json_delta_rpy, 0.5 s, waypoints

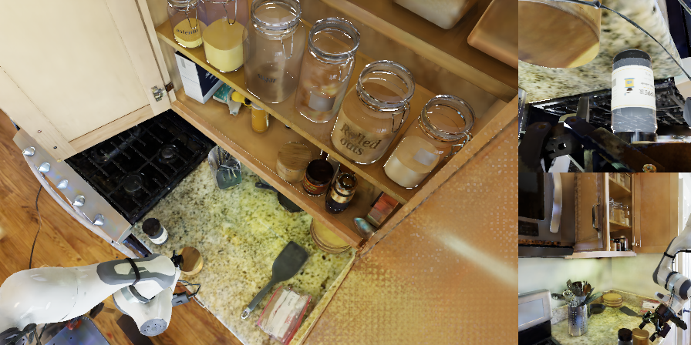R 457 71 112, 41 63 -66, -85 52 -3, 89. Camera 463 -385 1361, 34 31 -89, 68 -73 1

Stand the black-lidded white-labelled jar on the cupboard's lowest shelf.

{"arm": {"position": {"x": -2.3, "y": 26.5, "z": 4.2}, "rotation": {"roll": 0.5, "pitch": 1.5, "yaw": 2.4}}}
